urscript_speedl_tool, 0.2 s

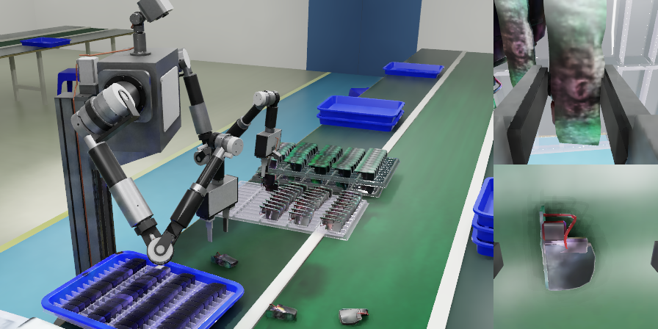R -88 785 1545, -1 100 0, 56 1 83, 70. L 70 776 2036, -10 99 -5, -40 -9 -91, 23. Camera 873, 0 34 94, 100 0 0

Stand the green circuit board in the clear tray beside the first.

speedl(in_tool([0.000, 0.000, 0.000, 0.00, 0.00, 0.00]), a=5) # right
rq_move(36) # right
speedl(in_tool([0.003, -0.014, 0.093, -0.03, -0.03, 0.01]), a=5) # left
rq_move(220) # left
